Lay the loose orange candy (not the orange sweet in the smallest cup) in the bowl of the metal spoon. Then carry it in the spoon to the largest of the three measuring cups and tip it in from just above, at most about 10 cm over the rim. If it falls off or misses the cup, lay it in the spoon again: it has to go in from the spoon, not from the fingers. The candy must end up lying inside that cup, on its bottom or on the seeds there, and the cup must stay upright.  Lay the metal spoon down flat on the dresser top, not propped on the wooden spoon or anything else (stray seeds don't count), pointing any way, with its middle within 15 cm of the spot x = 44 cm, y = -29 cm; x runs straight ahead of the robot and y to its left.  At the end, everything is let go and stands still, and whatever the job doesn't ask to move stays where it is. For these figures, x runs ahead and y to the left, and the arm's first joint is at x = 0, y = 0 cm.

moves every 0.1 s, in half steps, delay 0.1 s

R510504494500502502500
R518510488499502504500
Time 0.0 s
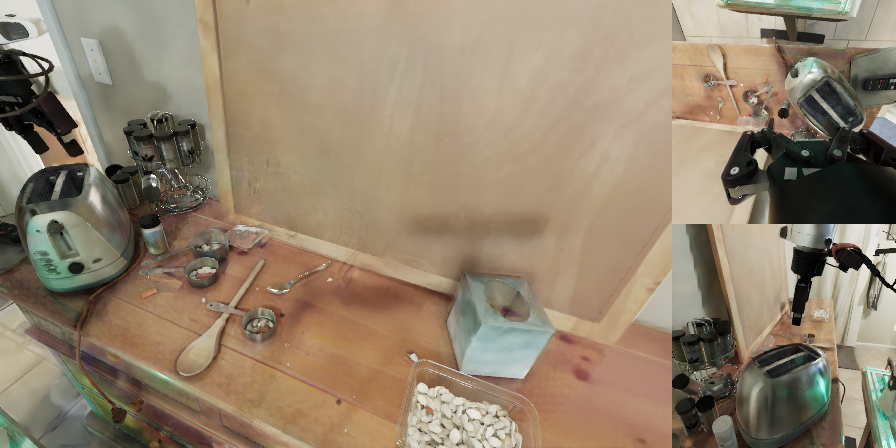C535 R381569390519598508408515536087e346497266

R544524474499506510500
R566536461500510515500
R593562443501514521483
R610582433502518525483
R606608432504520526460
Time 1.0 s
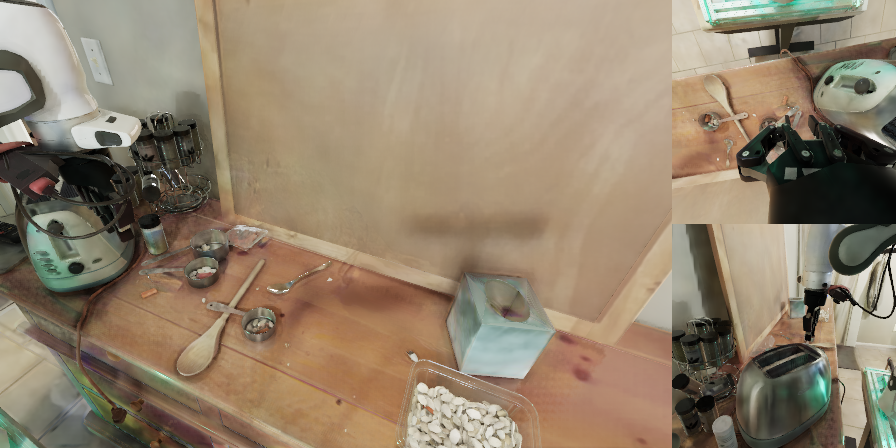C535 R407602371500600505418497557028e350495271

R521618489502514509500
R516600496502510507500
R512572501503506505500
R509550504
R509528504
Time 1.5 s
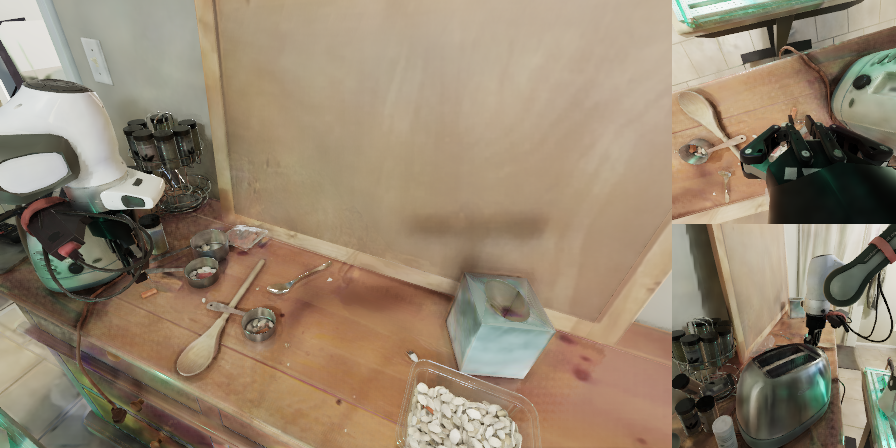C535 R409620368496600504422494563027e356491281

R509514506
R509506504
R507502504
R507502504
R507502504
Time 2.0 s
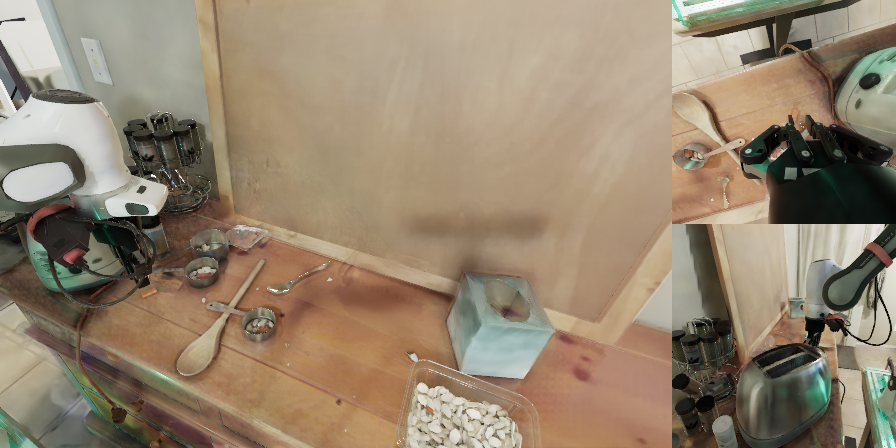C535 R409621369496600505423494563027e357490283

R508502502
R504502501
hold
hold
hold
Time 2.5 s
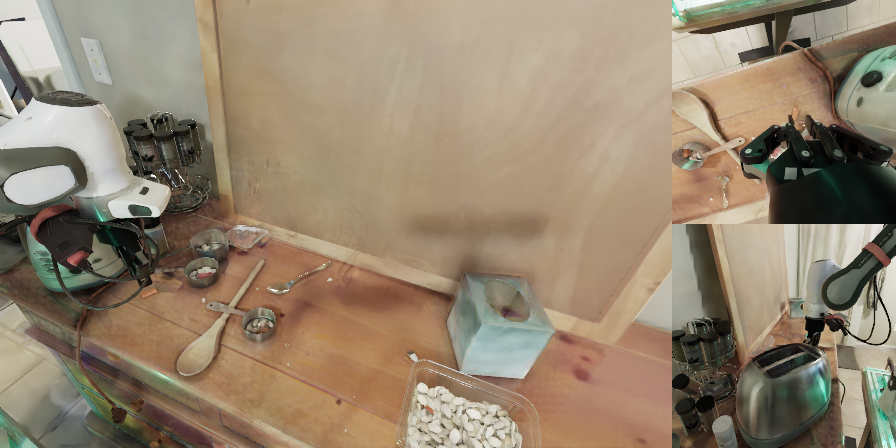C535 R410622369496600506422493563027e358490284

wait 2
R500512502
R500522502
R498542501
R497556503498498501500
R495554503
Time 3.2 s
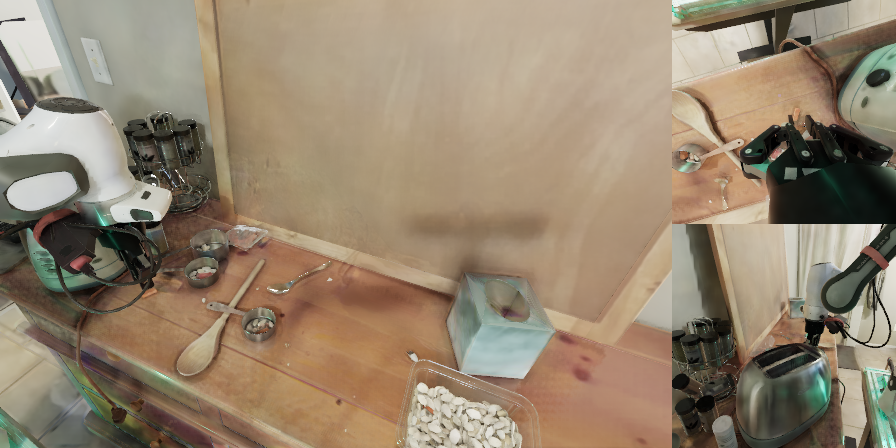C535 R410626369496600506423493563027e360490287

R495546505
R494534507
R494524507
R494514509
R494506509
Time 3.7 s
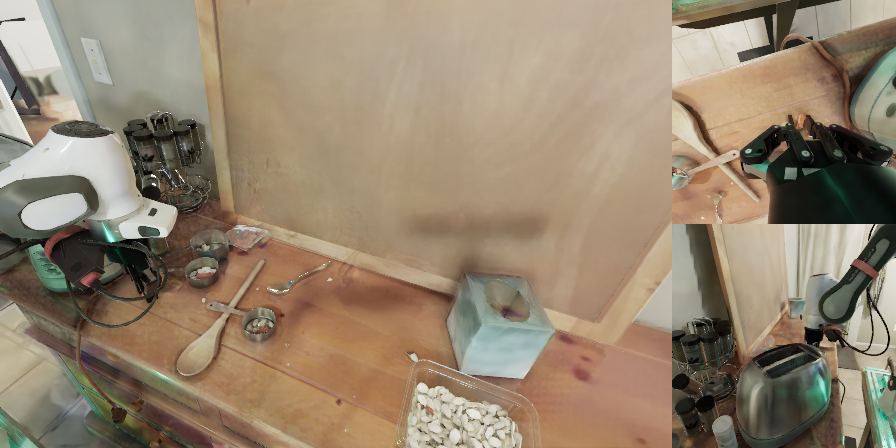C535 R411632369495600505422493563027e364489293

R492502508
R492502506
R492502506
R492502506
R495502505
hold
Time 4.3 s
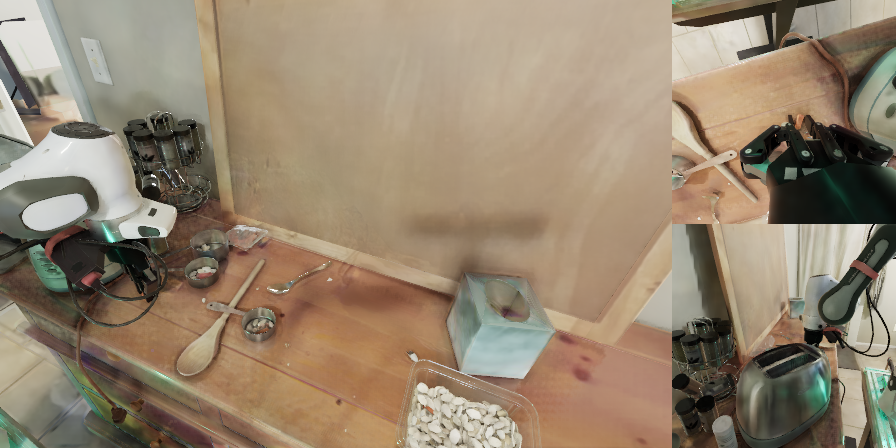C535 R410632370495600505422493562027e364489294

hold
hold
hold
R500502500500500500473
R500502500500500500473
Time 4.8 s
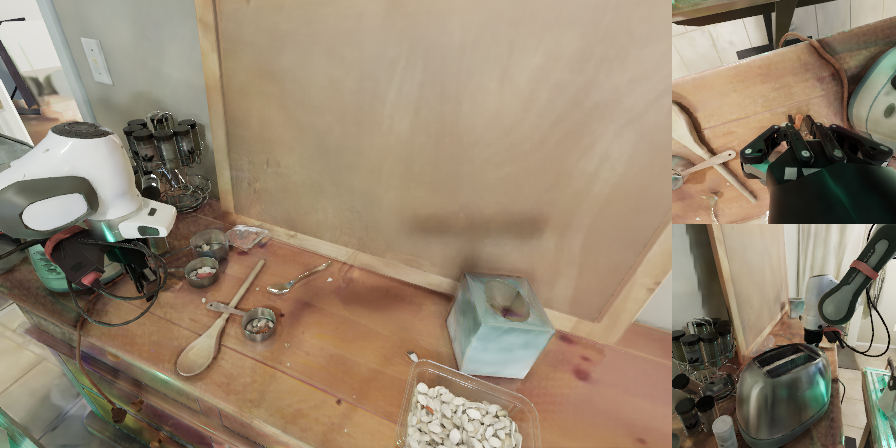C535 R410632370495600506422493562023e364489294

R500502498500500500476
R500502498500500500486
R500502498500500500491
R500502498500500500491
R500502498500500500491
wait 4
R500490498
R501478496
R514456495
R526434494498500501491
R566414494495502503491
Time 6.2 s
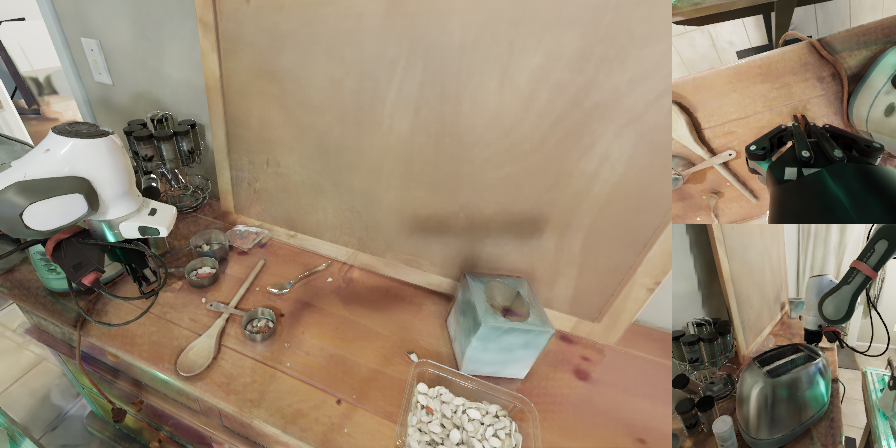C535 R410631370495600506422492562009e365489294

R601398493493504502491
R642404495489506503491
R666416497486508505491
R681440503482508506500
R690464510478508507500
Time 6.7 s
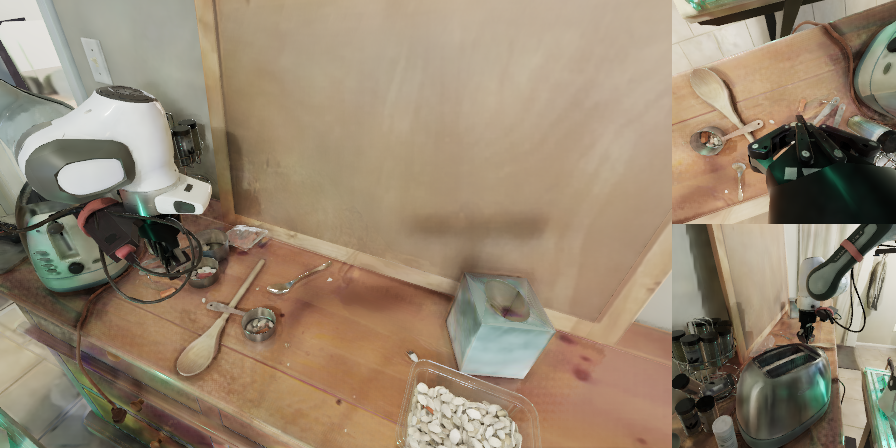C535 R432617371492600504426491567000e368489295

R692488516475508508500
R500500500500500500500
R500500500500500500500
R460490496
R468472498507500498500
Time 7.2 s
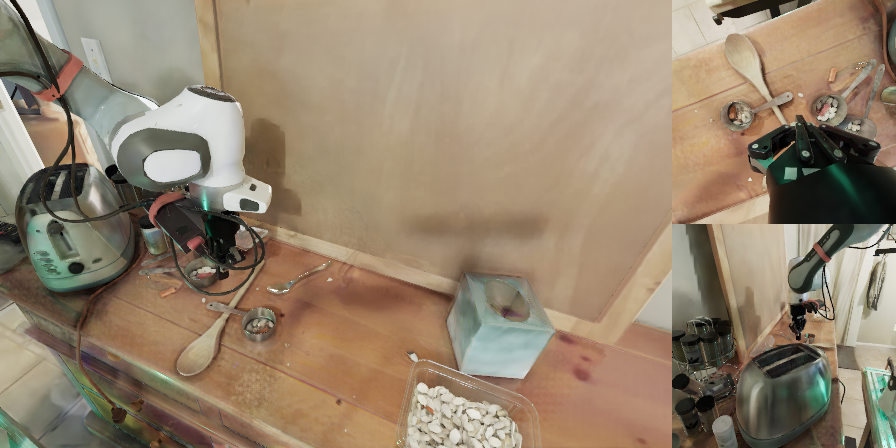C535 R447621371489599498428494569000e378491307

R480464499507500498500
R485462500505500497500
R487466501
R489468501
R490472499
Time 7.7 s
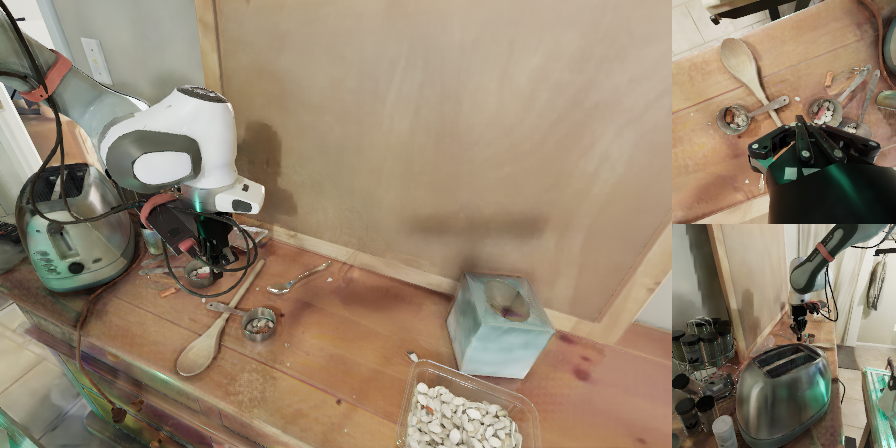C535 R446619372490600500428493569000e376490305

R493478496
R496486493
R498494491
R500500494
R501504496
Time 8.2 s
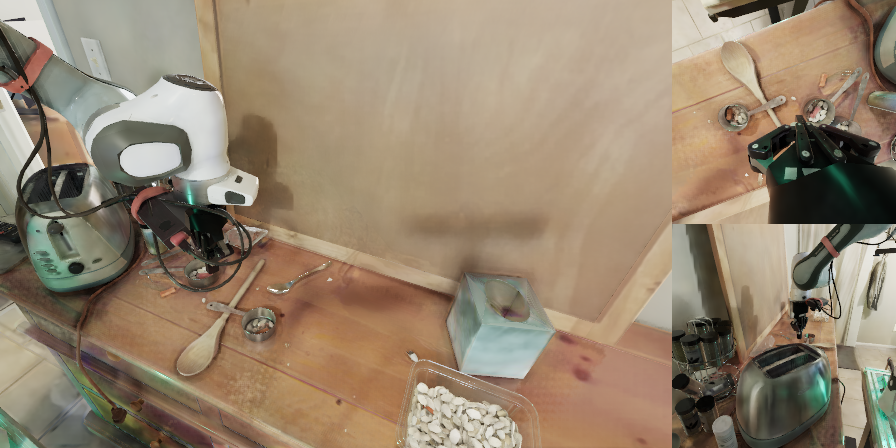C535 R445616371491600502428492569000e373489302

R502504499
R504504501
R504504501
R506504501
R506504501
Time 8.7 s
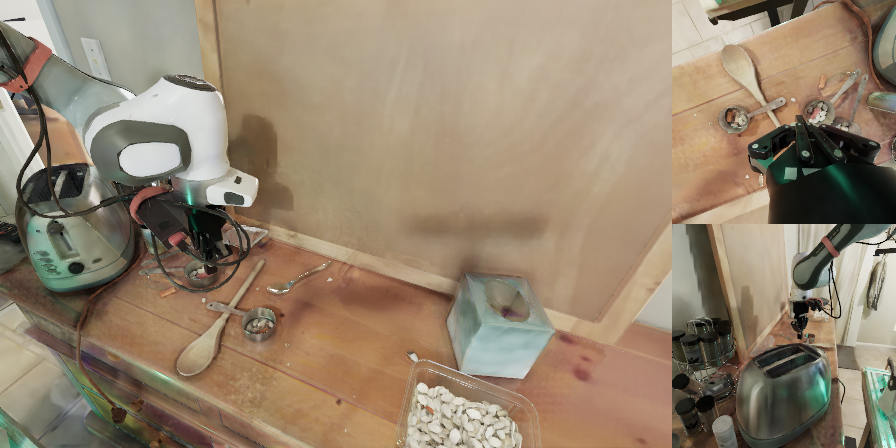C535 R444616371490600501428492569000e373489302

R506502501
R506502501
R505500503
R505498503
R505498503
